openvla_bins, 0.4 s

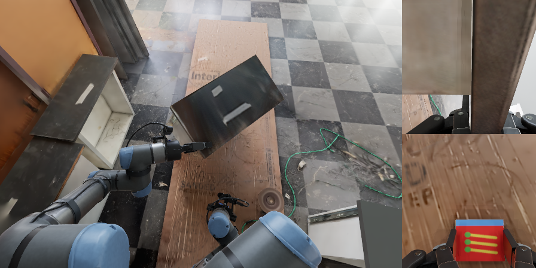R 107 374 1003, 15 17 97, 92 34 -20, 53. L 27 44 789, 94 -13 30, 28 -16 -95, 23. Camera 1091, 0 -50 -87

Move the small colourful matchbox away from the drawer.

128 128 129 130 126 126 220 128 128 128 128 128 128 0
